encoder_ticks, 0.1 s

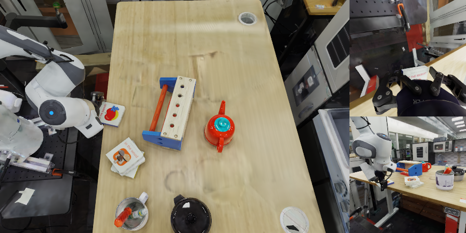R joints 18 -14 -16 -169 59 152 -37, 328 74 -8, 10 47 -88, 23 85 48, 89. Camera 588 -392 848, 3 45 -89, 100 -6 1
2253,1884,1869,128,2714,3774,1625,89

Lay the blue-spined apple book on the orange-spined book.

2259,1896,1877,134,2707,3797,1636,88
